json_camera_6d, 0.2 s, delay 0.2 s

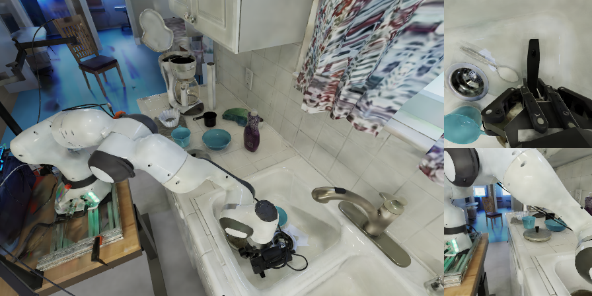R 127 430 848, 0 73 69, -94 23 -24, 22. Camera 739, 0 -73 -68
{"arm": {"position": [0.127, 0.430, 0.848], "rotation": [0.336, 0.645, -0.686, -0.942, 0.230, -0.244], "gripper": 0.022}}

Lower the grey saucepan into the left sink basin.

{"arm": {"position": [0.125, 0.429, 0.849], "rotation": [0.336, 0.641, -0.690, -0.942, 0.227, -0.248], "gripper": 0.046}}
